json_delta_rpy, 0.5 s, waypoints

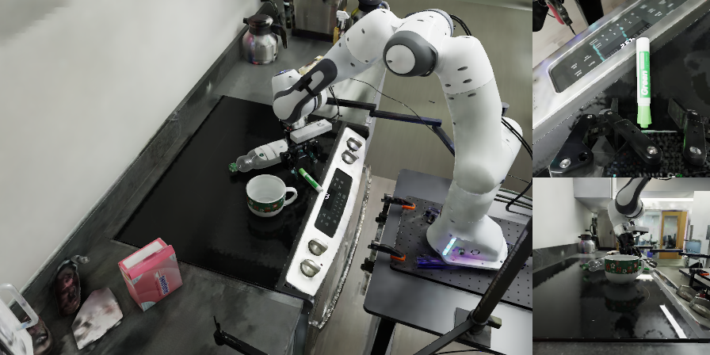R 486 -104 14, -35 26 -90, 61 80 0, 68. Camera 207 980 1084, 26 -67 -70, -93 -36 0

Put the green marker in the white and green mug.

{"arm": {"position": {"x": -6.3, "y": 2.7, "z": 2.6}, "rotation": {"roll": -0.1, "pitch": -0.6, "yaw": -0.1}}}
